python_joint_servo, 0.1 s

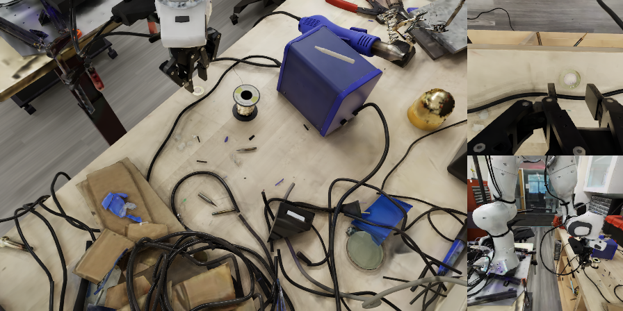R joints -12 17 7 -141 -6 159 0, 478 -34 42, -1 -1 -100, 0 100 -1, 37. Camera 824 -305 555, -30 33 -89, 75 66 0
arm.servo_j([-0.214, 0.302, 0.128, -2.458, -0.111, 2.776, 0.004])
arm.gripper.move(0.037)

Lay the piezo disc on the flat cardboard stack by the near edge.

arm.servo_j([-0.213, 0.297, 0.132, -2.487, -0.104, 2.800, 0.009])
